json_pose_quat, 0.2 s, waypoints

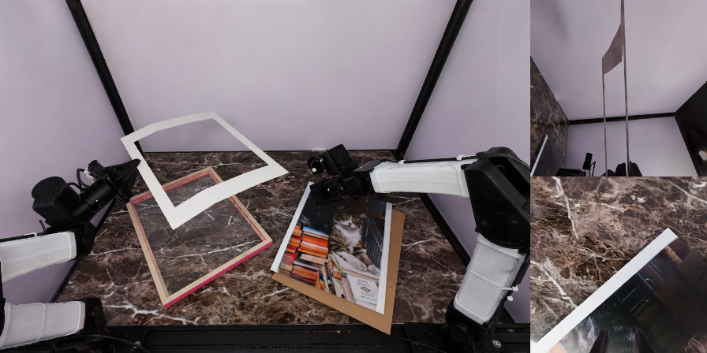R 388 -141 90, 55 27 -79, 42 -91 -2, 17. L 337 352 265, 85 -51 15, -10 12 99, 1. Camera -177 16 671, 75 1 -66, 0 -100 -1
{"right": {"position": [0.388, -0.141, 0.090], "rotation": [0.081, -0.924, -0.197, -0.317], "gripper": 0.017}, "left": {"position": [0.337, 0.352, 0.265], "rotation": [0.668, 0.561, 0.334, 0.356], "gripper": 0.001}}

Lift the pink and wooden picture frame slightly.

{"right": {"position": [0.416, -0.088, 0.096], "rotation": [0.086, -0.913, -0.192, -0.349], "gripper": 0.026}, "left": {"position": [0.320, 0.398, 0.275], "rotation": [0.671, 0.564, 0.344, 0.338], "gripper": 0.000}}
